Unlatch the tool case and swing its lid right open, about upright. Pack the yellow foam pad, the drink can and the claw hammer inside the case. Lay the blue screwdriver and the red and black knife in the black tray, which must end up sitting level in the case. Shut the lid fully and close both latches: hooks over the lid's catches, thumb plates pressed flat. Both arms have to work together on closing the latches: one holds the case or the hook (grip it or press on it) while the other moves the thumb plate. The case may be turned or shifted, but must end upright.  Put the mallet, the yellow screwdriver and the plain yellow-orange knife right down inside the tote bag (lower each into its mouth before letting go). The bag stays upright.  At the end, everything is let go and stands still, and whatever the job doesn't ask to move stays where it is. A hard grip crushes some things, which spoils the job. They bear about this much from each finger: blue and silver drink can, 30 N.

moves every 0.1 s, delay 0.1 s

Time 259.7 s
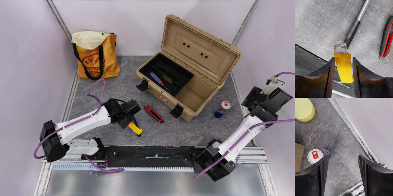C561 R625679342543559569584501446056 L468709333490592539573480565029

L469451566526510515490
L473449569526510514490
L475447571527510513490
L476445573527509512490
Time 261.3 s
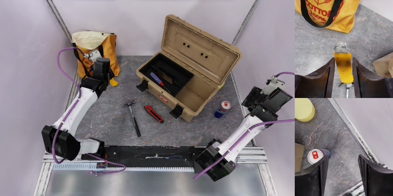C561 R625679342543559569584501446056 L440675393477547585591480536028

L494452544518505503490
L490449550519504503490
L491454542518504502490
L492454541518504503490
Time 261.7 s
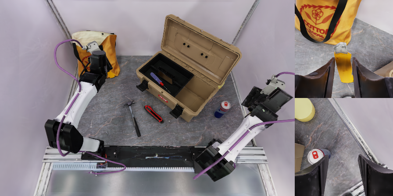C561 R625679342543559569584501446056 L437669403477539589593481532028

L492452542518505503490
L489447549519504504490
L491452540517504503490
L491453539517504503490
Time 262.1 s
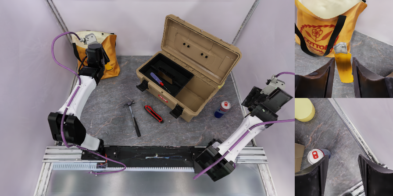C561 R625679342543559569584501446056 L434664413477532592594482529028

L491452539517504503490
L488448546518504503490
L490454538517503503490
L489456537516504503490
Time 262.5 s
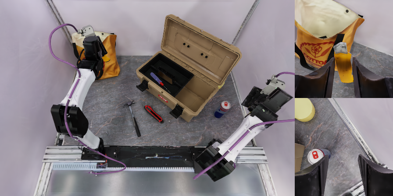C561 R625679342543559569584501446056 L429658425478525594595483527028

L489456537516504504490
L486449545517504504490
L488455536516503503490
L487459535515503503490
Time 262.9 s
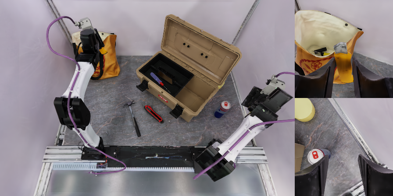C561 R625679342543559569584501446056 L426654434479520596595484525028

L485461535514504503490
L481456543516504504490
L484462533514503503490
L484468530512503504490
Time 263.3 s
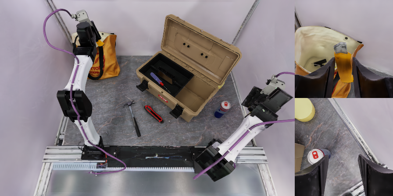C561 R625679342543559569584501446056 L420649446479514597596484523028

L487471528512504503490
L486467530513504503490
L484472526511503503490
L485476521510503503490
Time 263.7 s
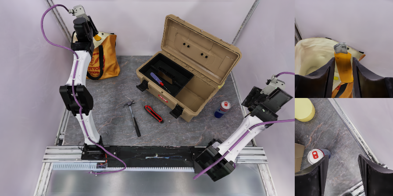C561 R625679342543559569584501446056 L417648453480510597596484522028

L489477516509503503490
L491477513508503503490
L493477511508503503490
L493478510508503503490
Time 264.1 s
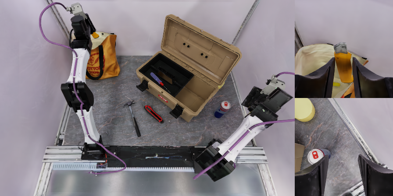C561 R625679342543559569584501446056 L414647458480508598596484521028

L493480509508502503490
L492480510508502503490
L492480509508502502490
L494479507508502502490
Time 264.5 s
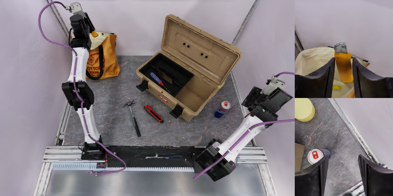C561 R625679342543559569584501446056 L412648460480507598597485521028

L496479504507502502490
L497478502508502502490
L498477502508502502490
L498478502508502502490
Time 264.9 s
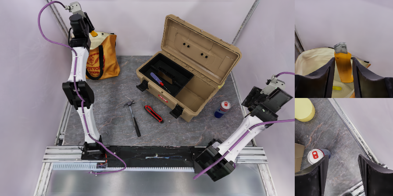C561 R625679342543559569584501446056 L411648461480508598597485520028

L498478502508502502490
L498478502508502502490
L498481502507501502490
L499487501505501501490
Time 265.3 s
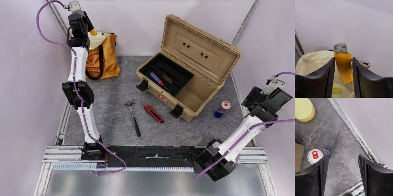C561 R625679342543559569584501446056 L411644461482503598597485518028

L500494501
hold
L500503501
L500503500
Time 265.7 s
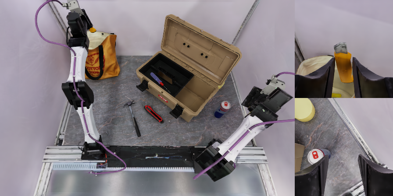C561 R625679342543559569584501446056 L411642462483500598597485517028

L500502500
hold
L499515504497499500490
L498530510495499499490
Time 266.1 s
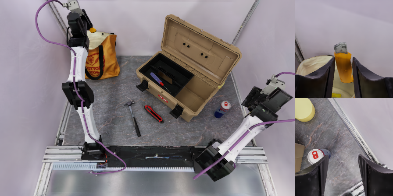C561 R625679342543559569584501446056 L411642462483500598597485517028

L498540513493499499490
L498552516491499499490
L497557516490499499490
L497552514491499499490
